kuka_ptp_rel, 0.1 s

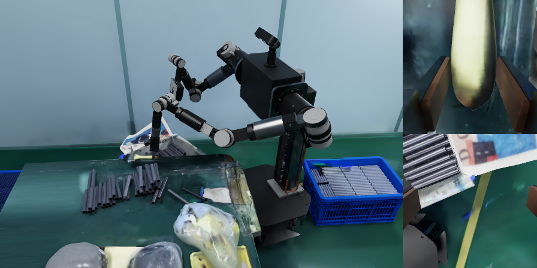R joints 134 -65 -87 -114 38 143 16, 400 -466 525, 21 3 -98, -1 -100 -4, 74. L joints -156 -116 136 -43 -29 98 -34, 653 57 568, 13 -5 -99, -29 -96 0, 31. Camera 905 1476 1674, -28 -78 -56, -94 34 0

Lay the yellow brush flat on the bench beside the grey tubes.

L: PTP_REL {A1 0.86, A2 0.02, A3 0.73, A4 -0.04, A5 0.43, A6 -0.69, A7 -0.44}
L: GRIP(0.0)
